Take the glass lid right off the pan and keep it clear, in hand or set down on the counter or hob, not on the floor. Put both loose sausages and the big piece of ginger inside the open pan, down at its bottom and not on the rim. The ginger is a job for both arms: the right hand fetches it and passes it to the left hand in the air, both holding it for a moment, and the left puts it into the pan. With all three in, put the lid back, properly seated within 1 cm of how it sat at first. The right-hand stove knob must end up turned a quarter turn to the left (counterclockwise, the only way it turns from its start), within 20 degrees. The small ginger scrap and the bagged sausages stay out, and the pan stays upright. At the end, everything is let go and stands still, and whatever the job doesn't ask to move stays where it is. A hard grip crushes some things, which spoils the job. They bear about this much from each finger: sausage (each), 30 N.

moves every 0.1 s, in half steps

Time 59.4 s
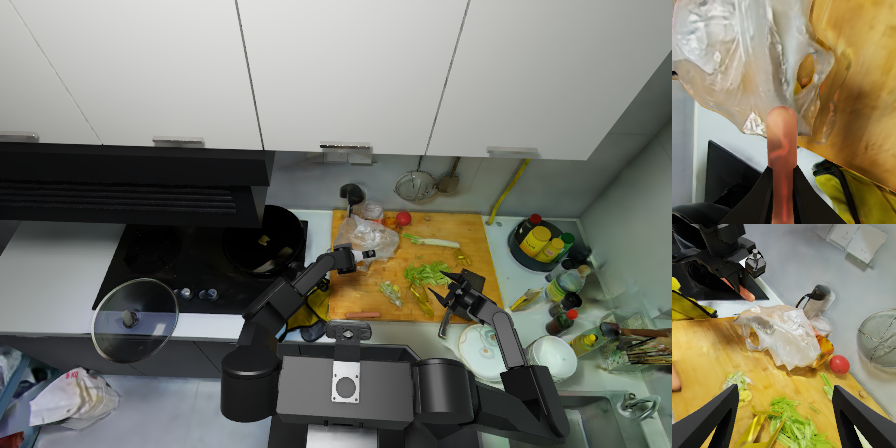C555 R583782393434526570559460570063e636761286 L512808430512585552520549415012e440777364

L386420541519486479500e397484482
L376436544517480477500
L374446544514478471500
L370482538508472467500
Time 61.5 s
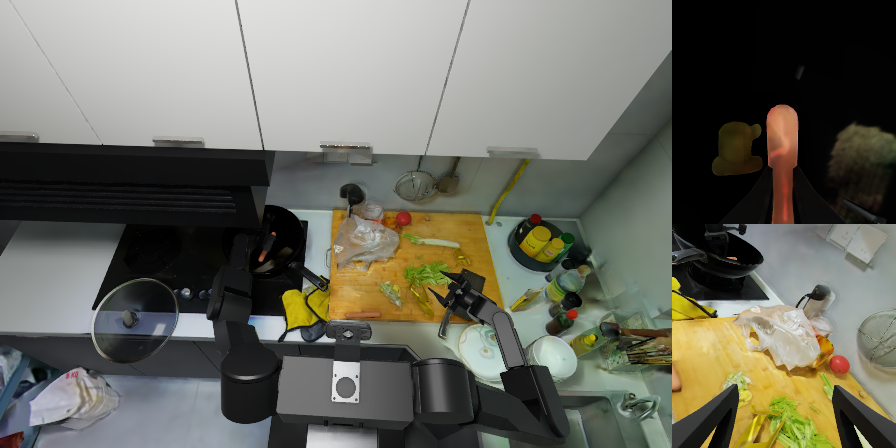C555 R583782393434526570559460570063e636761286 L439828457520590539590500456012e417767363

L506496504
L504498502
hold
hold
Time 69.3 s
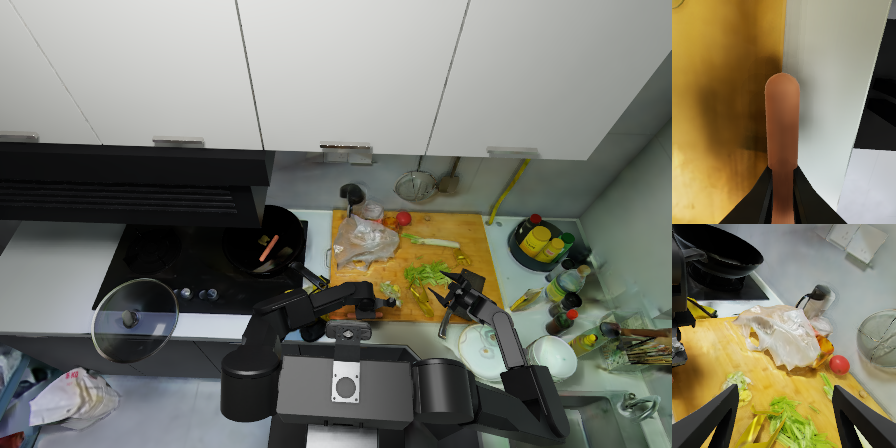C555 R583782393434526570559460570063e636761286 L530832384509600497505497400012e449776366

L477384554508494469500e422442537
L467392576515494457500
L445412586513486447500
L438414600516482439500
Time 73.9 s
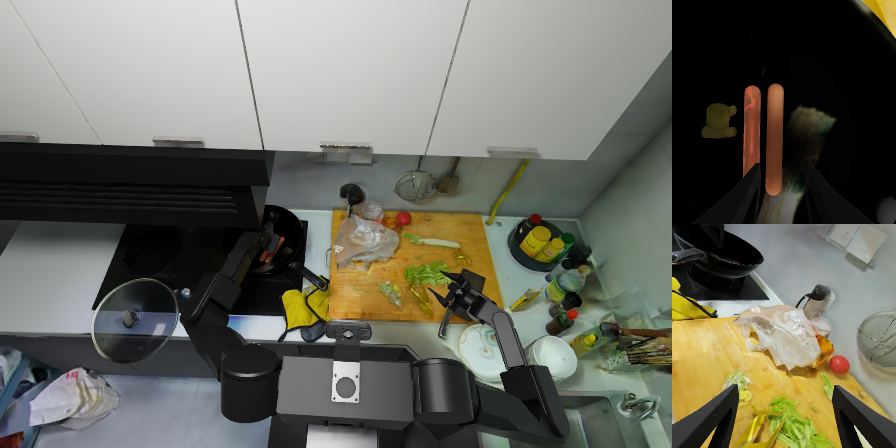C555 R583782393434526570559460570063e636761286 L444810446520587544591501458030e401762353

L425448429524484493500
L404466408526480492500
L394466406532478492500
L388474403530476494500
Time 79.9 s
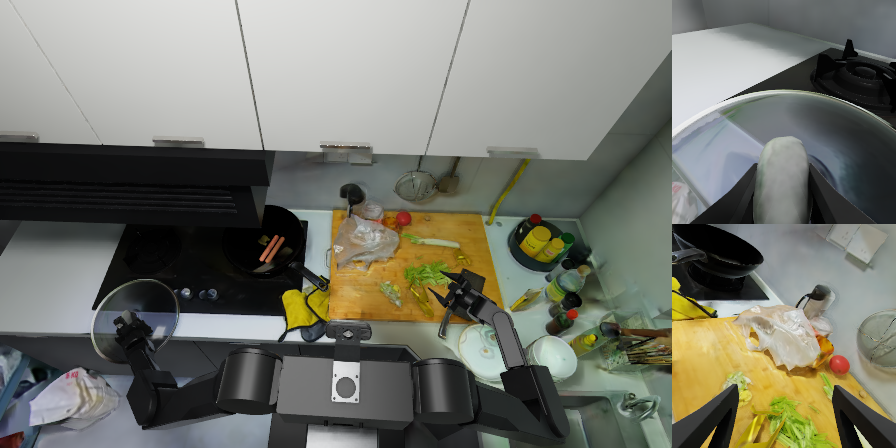C555 R583782393434526570559460570063e636761286 L319832382443525578580494560032e384771297

L485460509508500505490
L485460509508500505490
L487466509504500506490
L490478507
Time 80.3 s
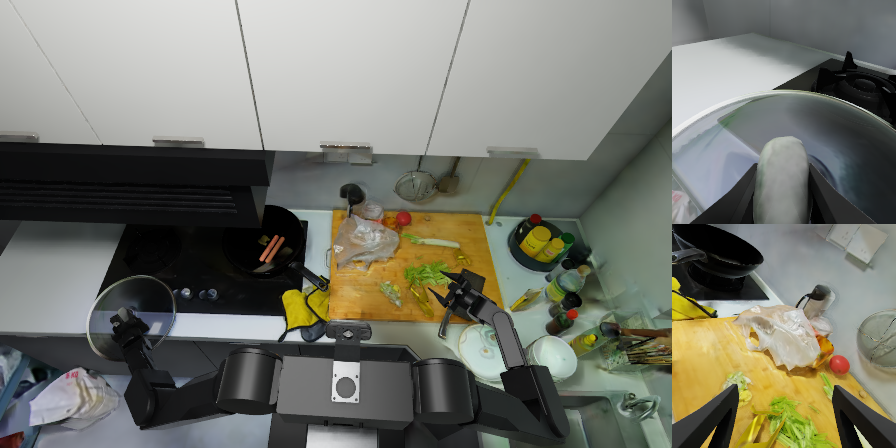C555 R583782393434526570559460570063e636761286 L317827383442521579580495560032e384770296

L498492504
hold
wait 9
L506472498
L510444495
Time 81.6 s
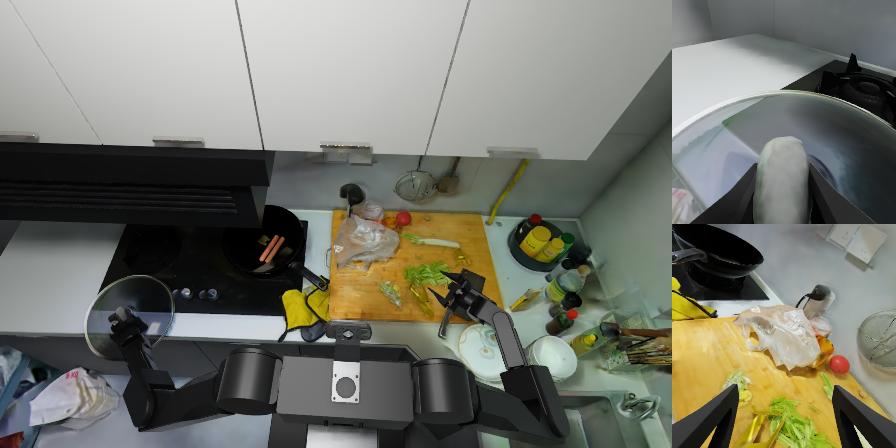C555 R583782393434526570559460570063e636761286 L316825382440523577578495562032e383769293

L534396506504510502490
L549364519504516502490
L579344541508526503490
L604342558510532505490
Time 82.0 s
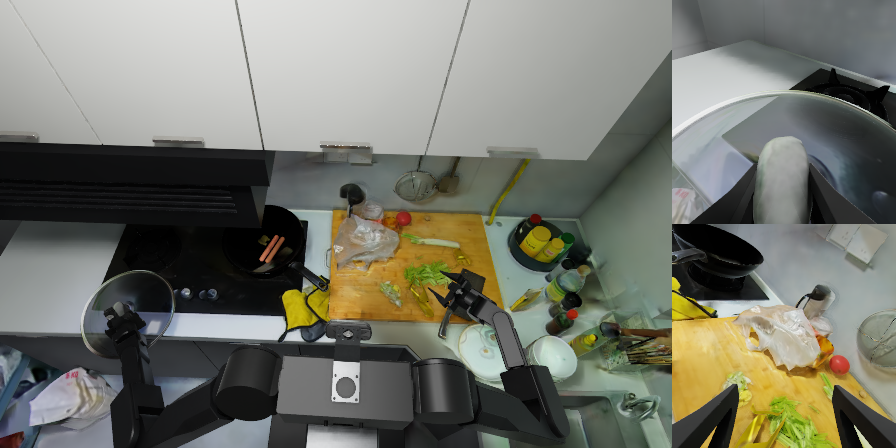C555 R583782393434526570559460570063e636761286 L325805381446525580582496556032e380762279

L630368560506540504490
L639396551502542502490e496474468
L641420551500544502490e497484484
L637430552504544502490
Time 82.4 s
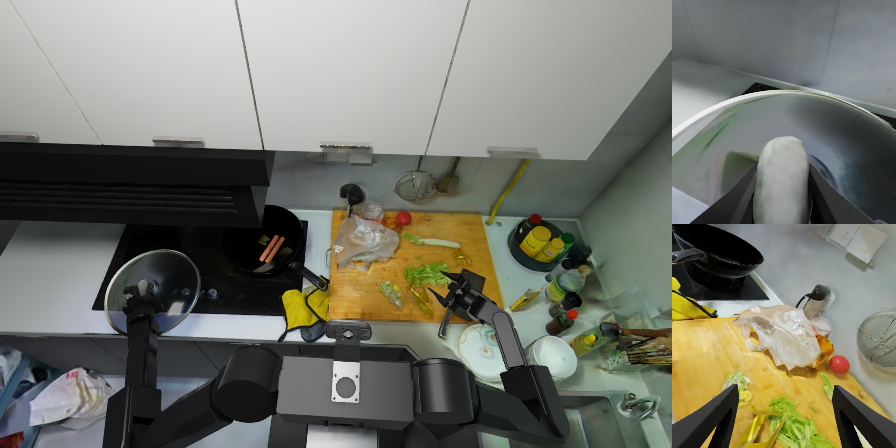C555 R583782393434526570559460570063e636761286 L351788392471526592595495531032e378756275

L640446555500546502490
L640458561496548504490
L643472569498550504490
L641476575500550502490e485500573
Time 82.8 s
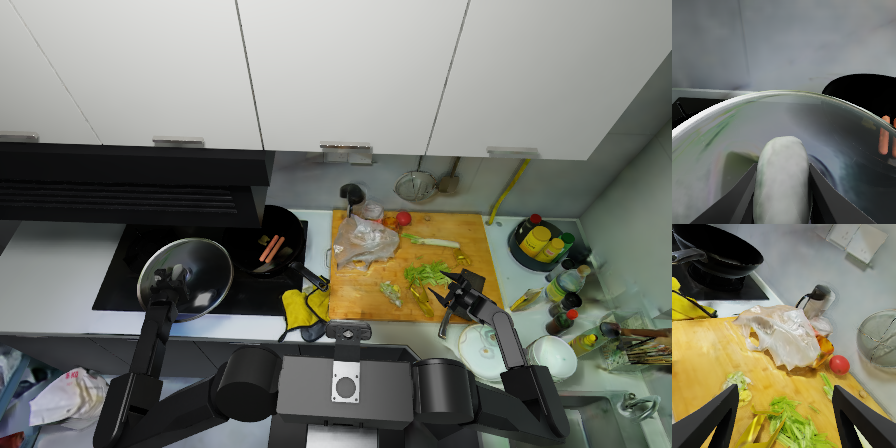C555 R583782393434526570559460570063e636761286 L379783403503529596600498497032e374751283

L635482580500548502490e491512585
L625490580502542502490
L609512581500532502490
L601526582500524502490
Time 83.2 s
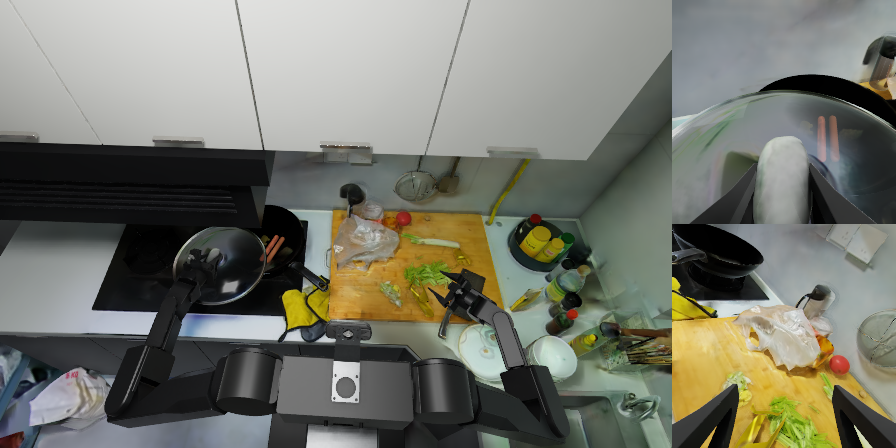C555 R583782393434526570559460570063e636761286 L404784419530531590595501468032e375755300

L589534581500512498490
L583538577500504494490
L575528573502502494490
L563512576
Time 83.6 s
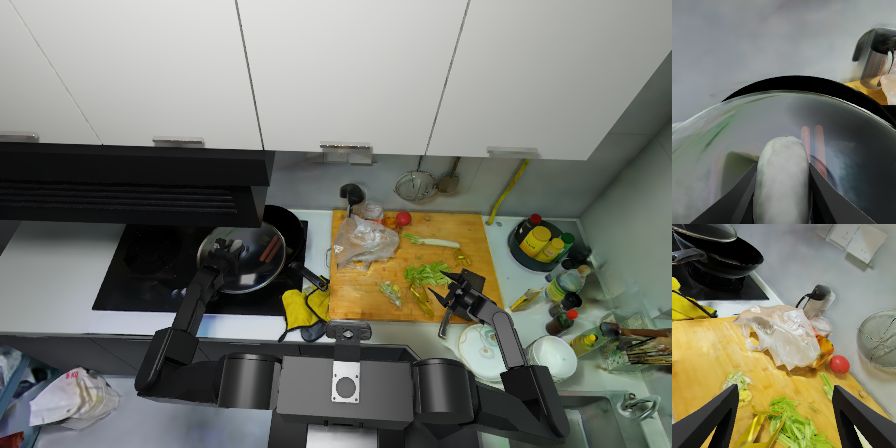C555 R583782393434526570559460570063e636761286 L419792432534532588593500464032e383766316

L553494575
L547486573
L544486563
L544490557
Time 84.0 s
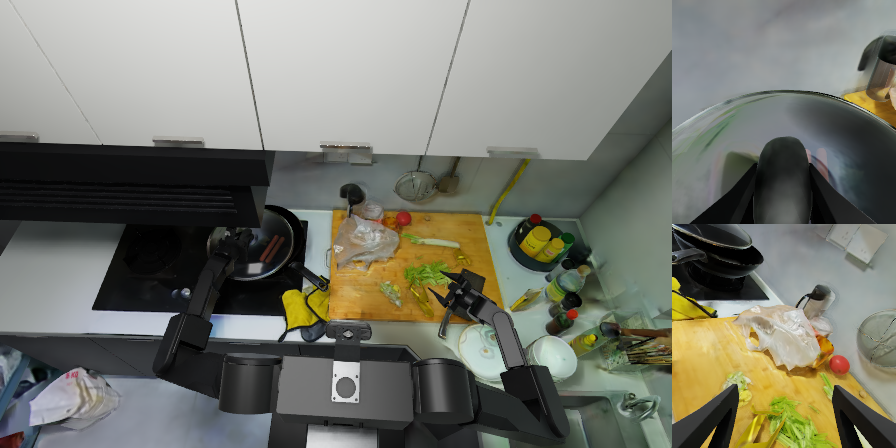C555 R583782393434526570559460570063e636761286 L425792444533531589594500465032e389770327

L543492549
L543490547
L539488542
L537486540
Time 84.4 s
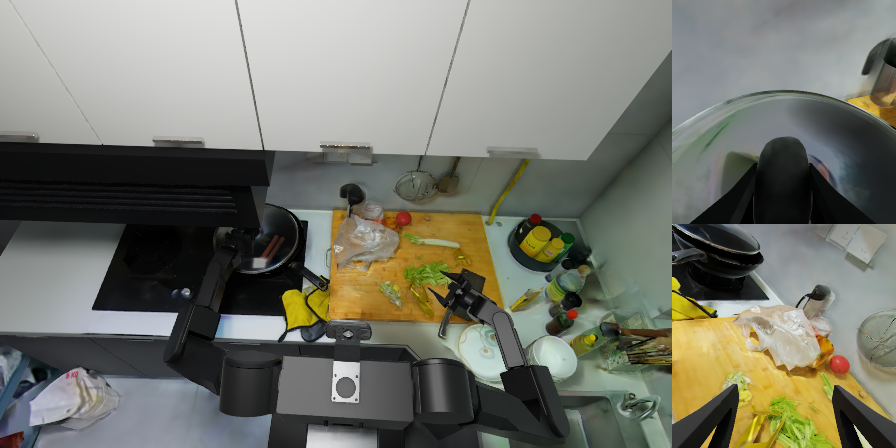C555 R583782393434526571559460570063e636761286 L429793451533531589594500466032e393771333

L532486526
L527486516
L525484510
L523482511
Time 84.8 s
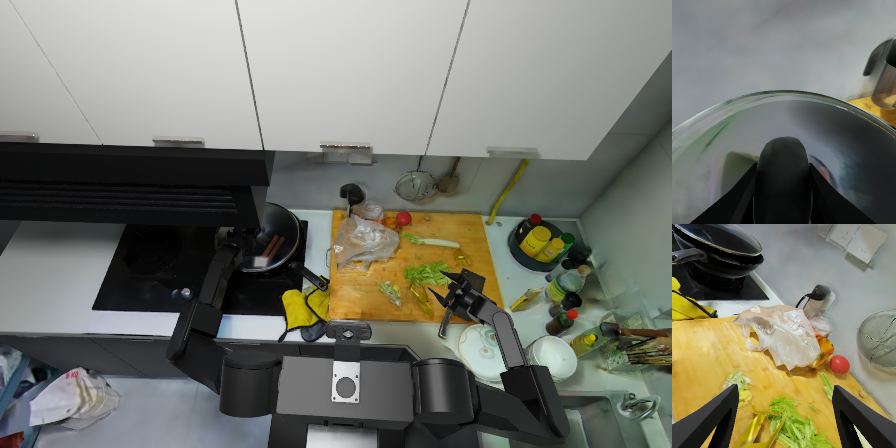C555 R583782393434526570559460570063e636761286 L429794453532532589594500466032e394772335

L523482511
L523482511
L521484509
L514490505
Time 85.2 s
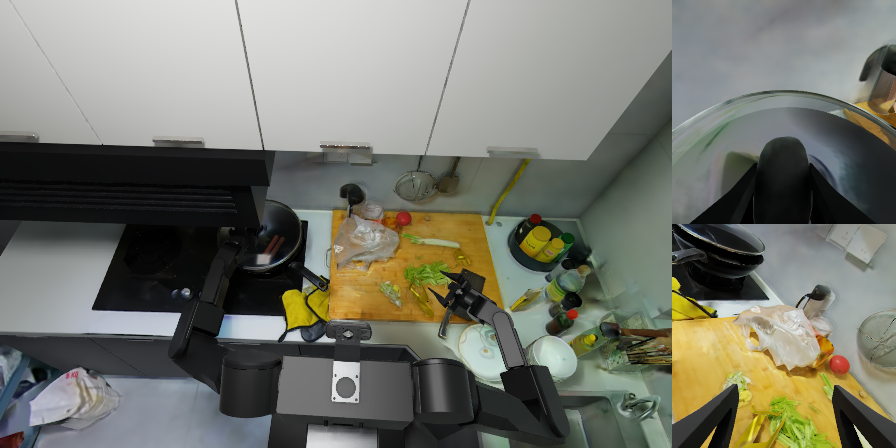C555 R583782393434526570559460570063e636761286 L431792454534530589594499465032e395772336

L506496502
L504496500
L504496500
L504496500
L504496500
hold
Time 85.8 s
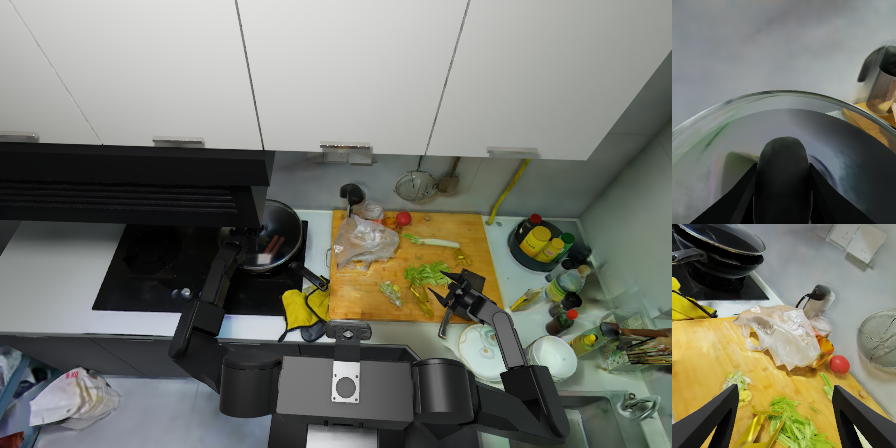C555 R583782393434526570559460570063e636761286 L432791454534530589594499465032e396772336

hold
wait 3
L498516504
L497532508502500498490
L494542506
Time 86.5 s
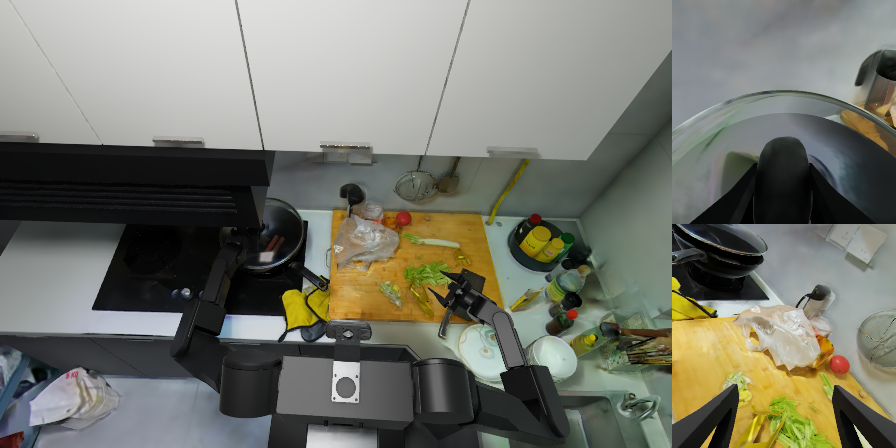C555 R583782393434526570559460570063e636761286 L433793455535527590593499464032e396772337

L490546501
L488536499
L490530499
L492530499
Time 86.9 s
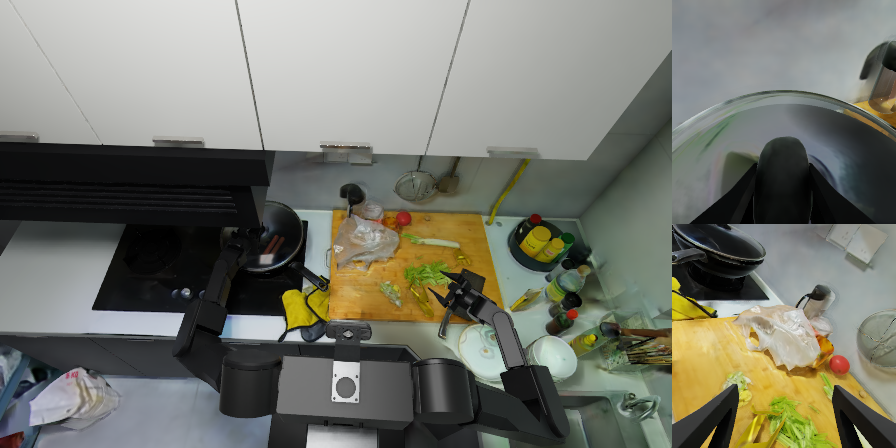C555 R583782393434526570559460570063e636761286 L432797455535527590593499464032e397773338

L496530496
L496524496
L494518496
L494516496
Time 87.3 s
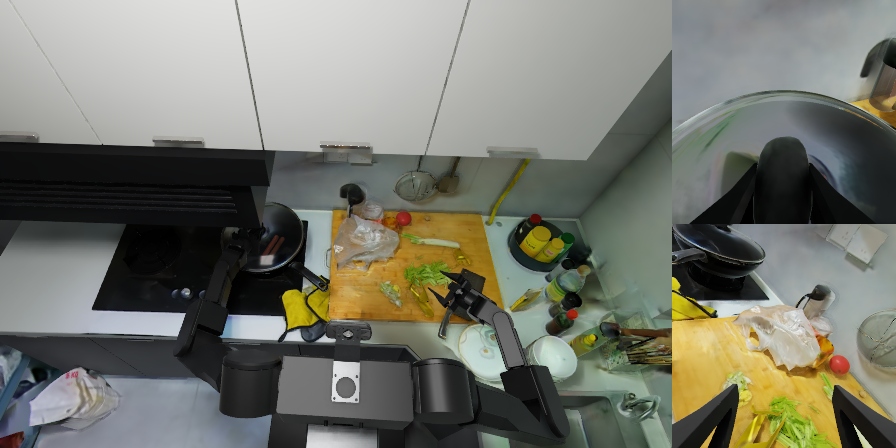C555 R583782393434526570559460570063e636761286 L433799455535528590593499464032e398774338

L494516496
L494516496
L494516496
L496514496
L498510496
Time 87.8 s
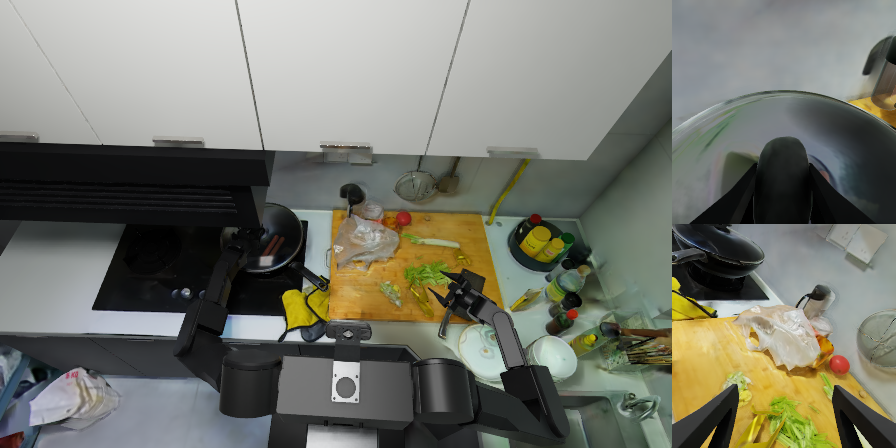C555 R583782393434526570559460570063e636761286 L432800455534528590594499465032e398774338

L500506496
L500506496
L500508496
L500506498
L500506498
L500506498
L500506498
L498506498
L500506498
L500506498
L500506498500500500529
L498506498500500500529
L498506498498500500526
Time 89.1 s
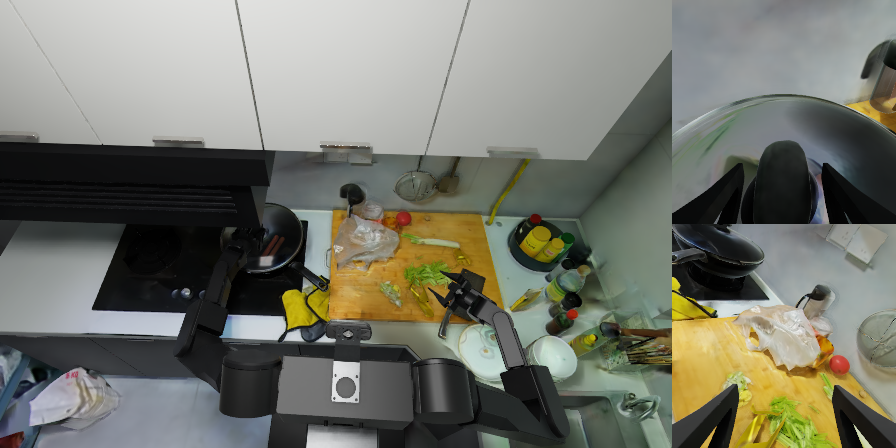C555 R583782393434526570559460570063e636761286 L432799455535526590593499464056e398774338

L498510498496500500507
L498508498
L498506498
L498506500
L488498475
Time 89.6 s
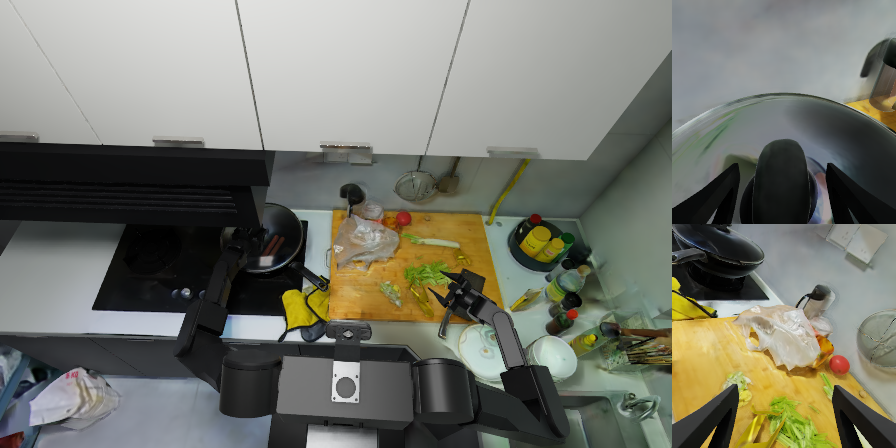C555 R583782393434526570559460570063e636761286 L432799455535527590593499464059e397773336

L479492447
L460480410498500502500
L443478391494498506500
L431484388483500513500
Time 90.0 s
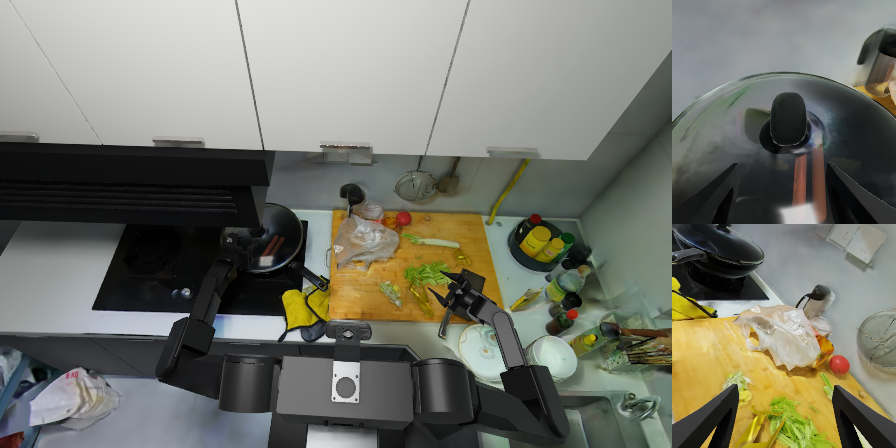C555 R583782393434526570559460570063e636761286 L424798438533533588594497466059e388771322

L429492392471502514500
L414508403459500521500
L404526410451498525500
L403544418445498525500e458430473
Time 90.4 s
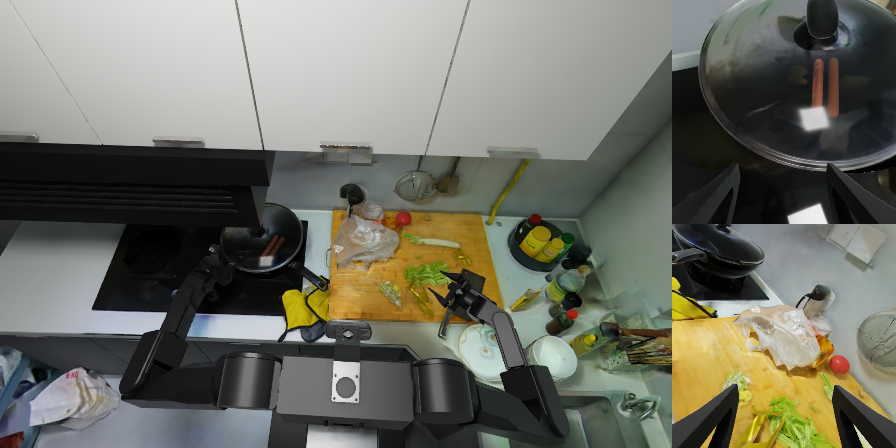C555 R583782393434526570559460570063e636761286 L407803418526565572594499467059e376757310

L403558422441496524500
L412568437445492519500
L410578441445494521500
L446582465465496512500
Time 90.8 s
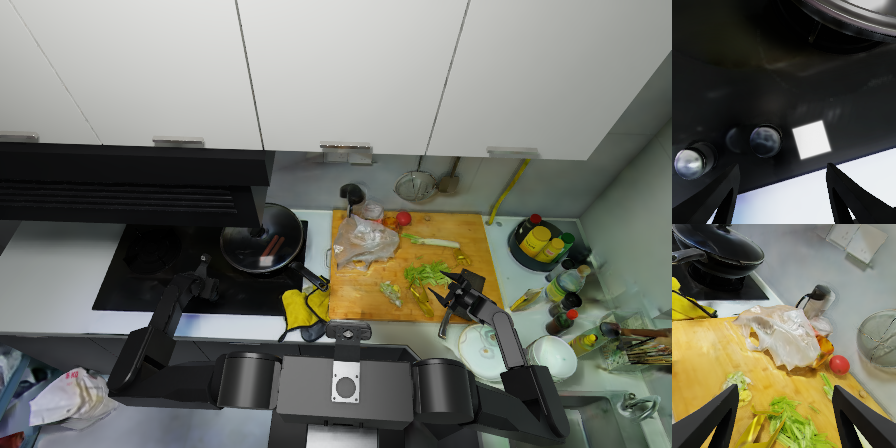C555 R583782393434526570559460570063e636761286 L391818405513590541595500470059e374751311

L465574490484494507500
L486572495490498503500
L502566496
L496534500
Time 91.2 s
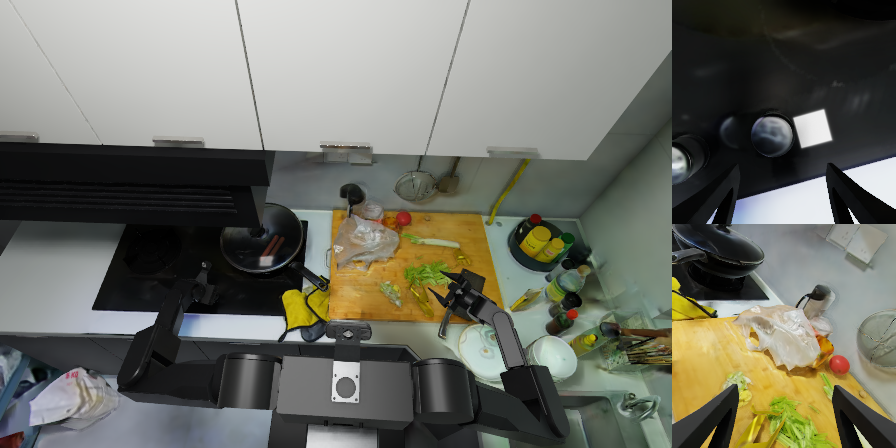C555 R583782393434526570559460570063e636761286 L388830403512593536596499471059e376755314

L492508502
L494496506
L498496504
L498498504
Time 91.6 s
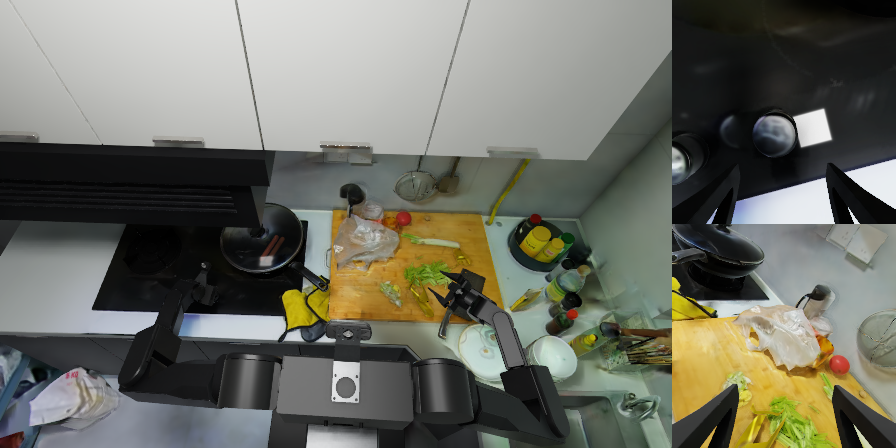C555 R583782393434526570559460570063e636761286 L388831403511593536596499471059e376756315

hold
hold
hold
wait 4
L499518512
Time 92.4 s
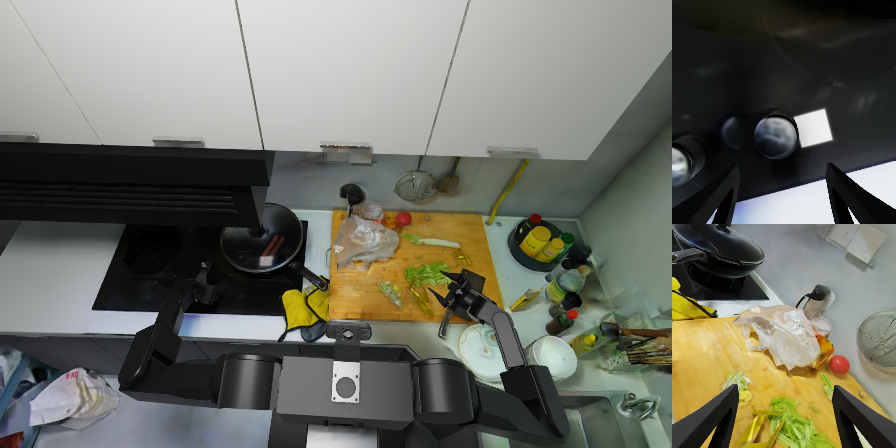C555 R583782393434526570559460570063e636761286 L387831404511593536596501471059e377756316

L499536522
L505550524
L507556516
L502548506
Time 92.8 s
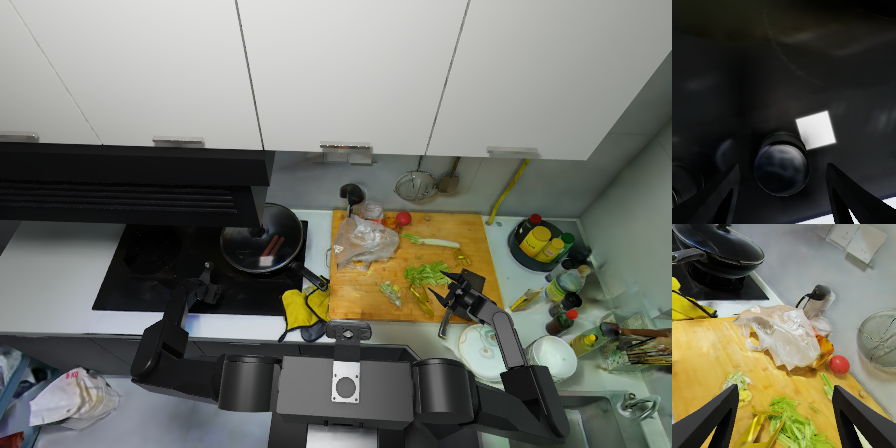C555 R583782393434526570559460570063e636761286 L388839408511592537596501470059e380761321

L500538502
L500522500
L504510500
L506502502500498500492
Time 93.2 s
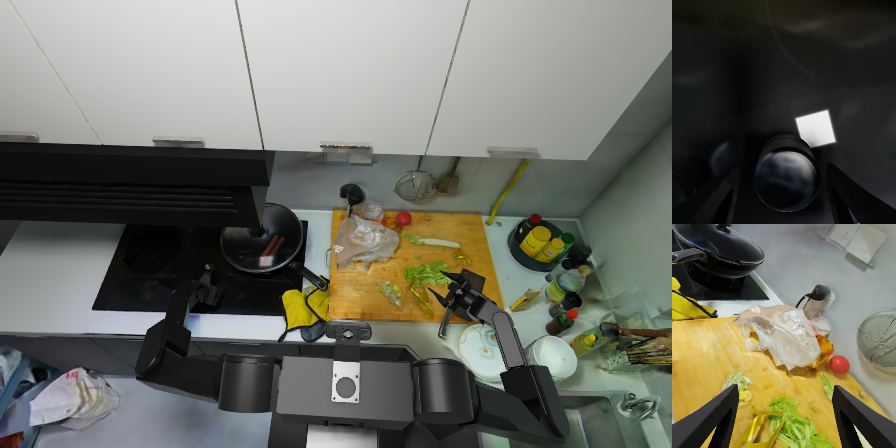C555 R583782393434526570559460570063e636761286 L387843408510593536596501472057e382762322

L506500502500500500492
L510502501502502498485
L508502501502500498485
L506502500500500500485
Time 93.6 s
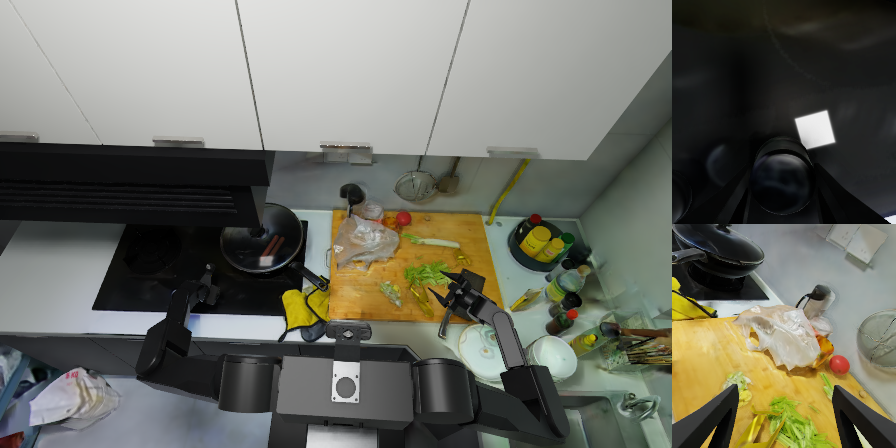C555 R583782393434526570559460570063e636761286 L388843408511593536596500471041e382762322

L502500500500500500485
L500502500500500500492
L500502500500500500492
L500500500500482500492
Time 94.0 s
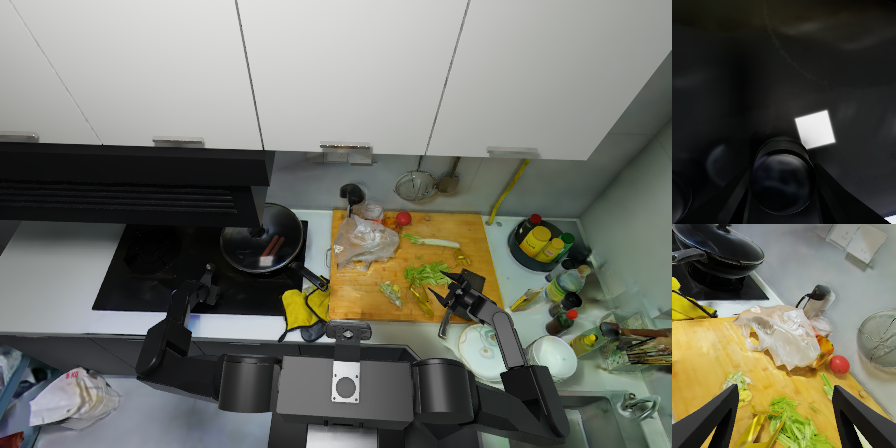C555 R583782393434526570559460570063e636761286 L388843408509593535596500473041e382763322

L500500500500466500490
L502500502504450498490
L502500502504438498490
L504500502504432498490
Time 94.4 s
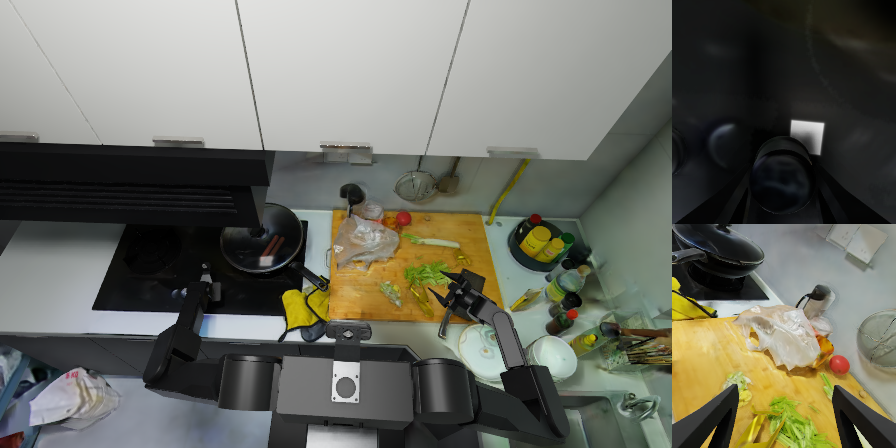C555 R583782393434526570559460570063e636761286 L387843408494593536599501514041e386770319

L502500502504428498490
L502500502504428500490
L502500502504430500490
L502502498500430498490e564550530
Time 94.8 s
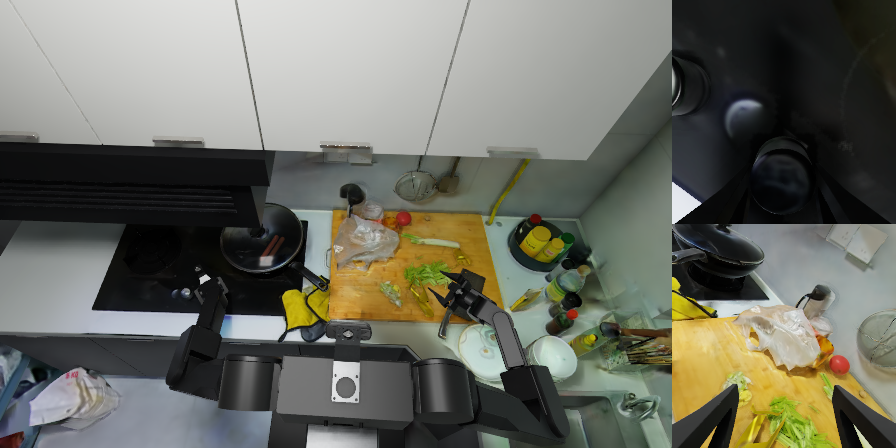C555 R583782393434526570559460570063e636761286 L387843408475592530577501563041e396780322

L502502498500428496490e567544540
L502504498500432496490
L500504498500438496490
L500504498500452496490
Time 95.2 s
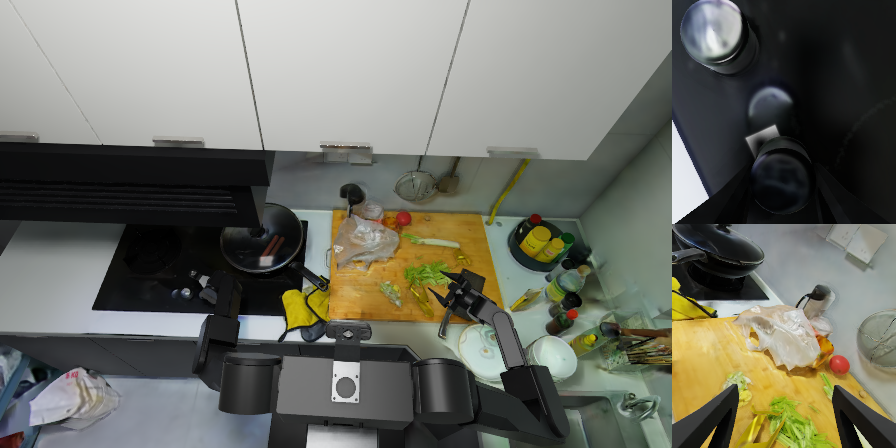C555 R583782393434526570559460570063e636761286 L387843408463592515540501592041e408786331

L500504498500464496490
L500504498500482496490
L500504498500494496490
hold
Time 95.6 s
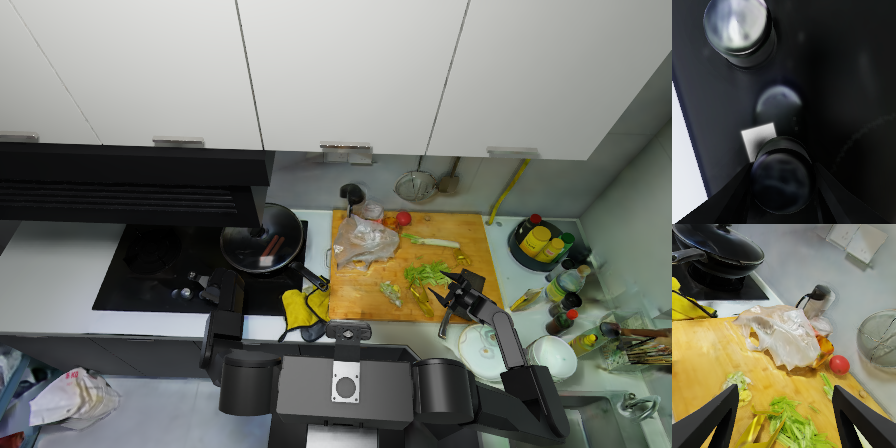C555 R583782393434526570559460570063e636761286 L387843408462592511530501595041e411787334

hold
hold
hold
hold
hold
